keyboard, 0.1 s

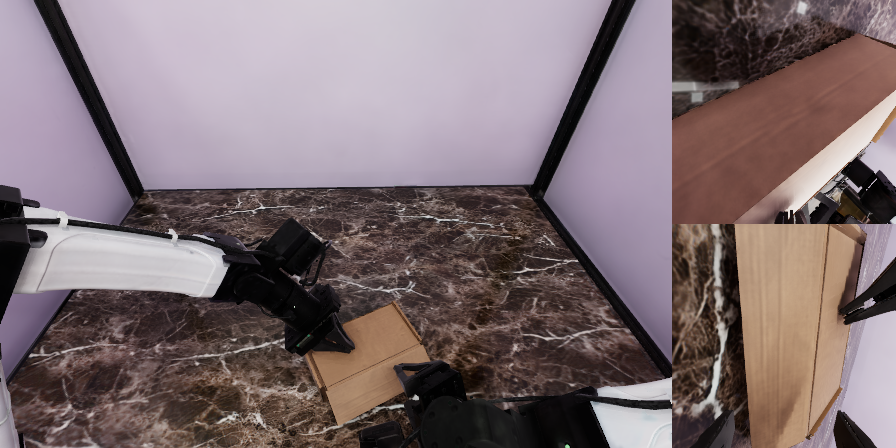R 98 519 233, -42 58 70, -24 -82 52, 60. L 10 517 301, 68 72 -14, 72 -61 32, 0. Camera 580, -1 65 76, 100 1 0

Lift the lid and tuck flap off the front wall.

R> a2 f1 w5
